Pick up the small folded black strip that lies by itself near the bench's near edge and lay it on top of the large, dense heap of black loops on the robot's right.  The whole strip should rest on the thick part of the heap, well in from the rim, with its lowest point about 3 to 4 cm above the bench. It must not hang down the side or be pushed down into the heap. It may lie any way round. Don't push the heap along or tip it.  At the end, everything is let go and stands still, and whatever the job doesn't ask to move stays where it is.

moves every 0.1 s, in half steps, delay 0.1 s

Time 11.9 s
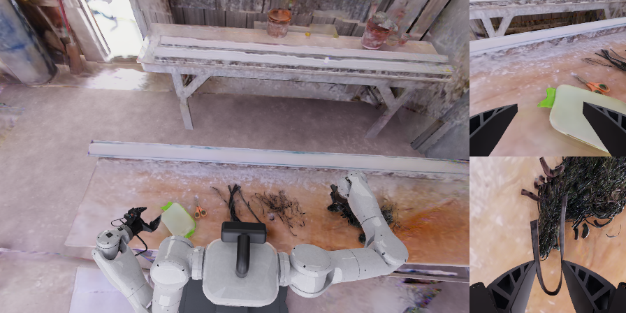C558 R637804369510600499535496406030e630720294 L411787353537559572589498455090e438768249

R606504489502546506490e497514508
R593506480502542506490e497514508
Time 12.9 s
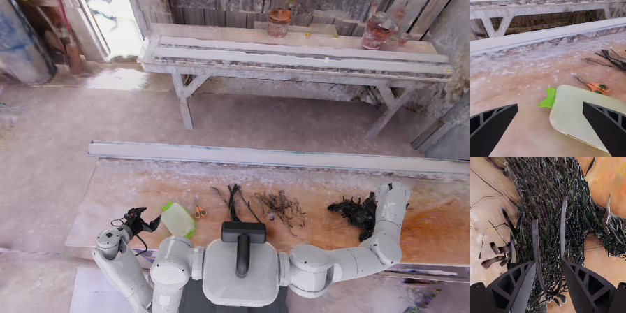C558 R670807360500600500481500402030e628725296 L411787353537559572589498455090e438768249

hold
hold
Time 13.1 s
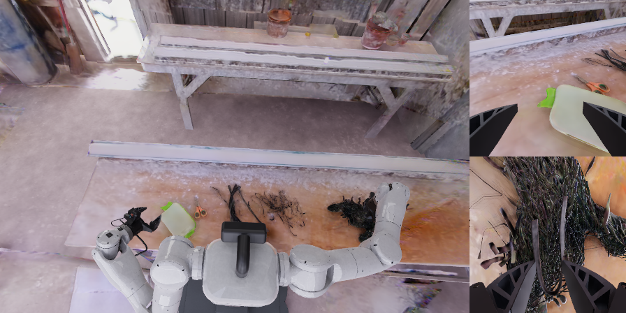C558 R670807360500600500481500402030e628725296 L411787353537559572589498455090e438768249

hold
R500504500
R500508500
R500510500
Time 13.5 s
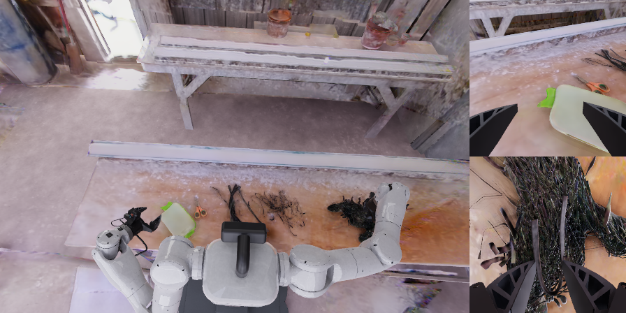C558 R670807360500600500481500402030e628725296 L411787353537559572589498455090e438768249

R500510500
R500508498
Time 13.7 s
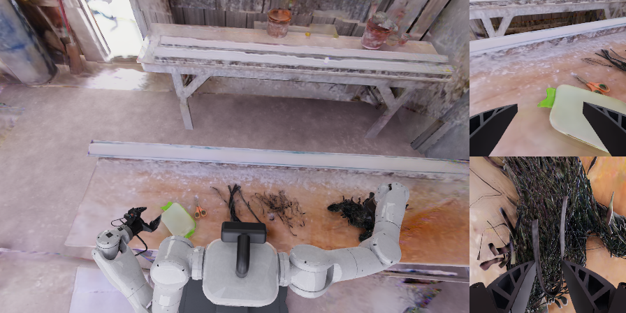C558 R670808361500600500481500402030e628726296 L411787353537559572589498455090e438768249

R500508498
R500508498
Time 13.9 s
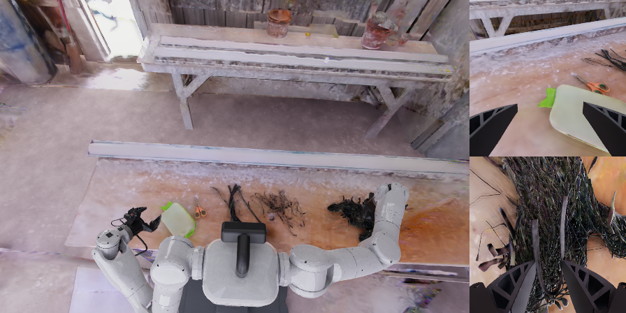C558 R670808361500600501481500402030e628726297 L411787353537559572589498455090e438768249

R500510500
R500510500e494518502
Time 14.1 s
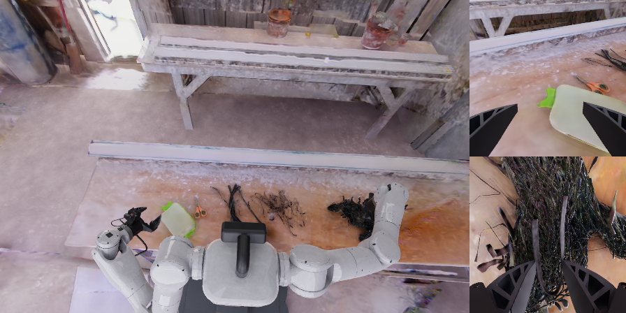C558 R670809361500600500481500402030e628726297 L411787353537559572589498455090e438768249

R498508500e494518500
R496506502
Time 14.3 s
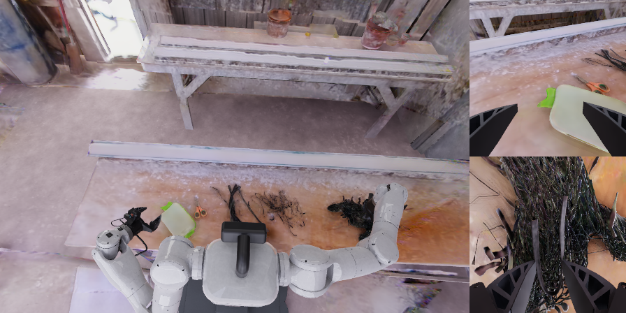C558 R670810361500600500481500402030e627728297 L411787353537559572589498455090e438768249

R500506500
R500508498
